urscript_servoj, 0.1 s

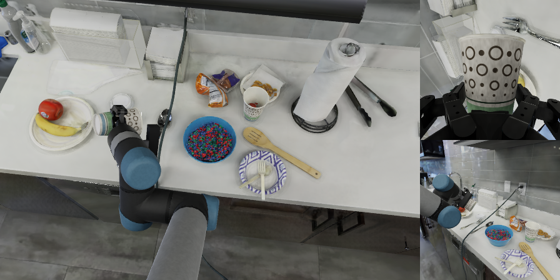R joints -188 -84 130 -184 -57 94, 570 189 222, 70 45 -55, -67 15 -73, 68. Camera 142 -74 950, 46 0 -89, 0 -100 0
servoj([-3.2855, -1.4740, 2.2672, -3.2168, -0.9908, 1.6339])
rq_move(51)

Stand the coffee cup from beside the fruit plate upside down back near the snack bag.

servoj([-3.4524, -1.3245, 1.9780, -2.8845, -0.7803, 1.8923])
